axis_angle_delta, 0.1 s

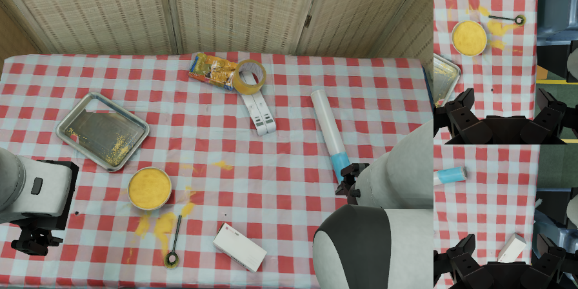R 329 -252 303, -3 0 -100, -100 -2 3, 85. L 326 251 299, -3 -1 -100, -100 2 3, 85. Camera 236 -36 864, 38 2 -93, 2 -100 -1

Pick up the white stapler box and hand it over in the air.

right position: 0.1 0.6 -0.3; rotation: 0.01 0.14 0.99 0.4
